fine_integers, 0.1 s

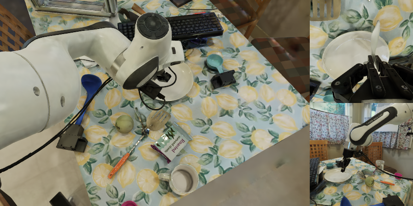R 785 109 88, 21 18 -96, -13 98 15, 8. Camera 462 -176 717, 34 29 -89, 66 -75 0
78512,10885,8796,-1681,29082,2440,822

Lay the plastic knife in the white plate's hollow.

81195,10740,8406,1864,28912,2273,0
